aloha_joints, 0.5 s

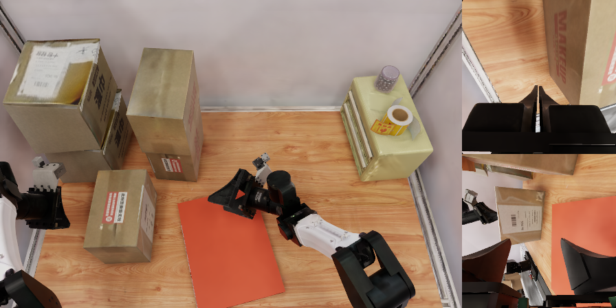R joints 30 109 56 29 -33 62, 360 30 121, 41 85 -34, 9 -41 -91, 88. L joints 31 96 84 -69 24 35, 292 422 153, 33 -27 -91, -14 -96 23, 1. Camera -6 -5 1027, 49 1 -87, 0 -100 -1
[0.549, 1.680, 1.470, -1.206, 0.415, 0.609, 0.01, 0.516, 1.894, 0.982, 0.498, -0.571, 1.086, 1.00]

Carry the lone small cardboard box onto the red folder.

[0.534, 1.796, 1.489, -1.121, 0.537, 0.486, 0.00, 0.689, 2.106, 1.019, 0.972, -0.409, 1.430, 1.00]
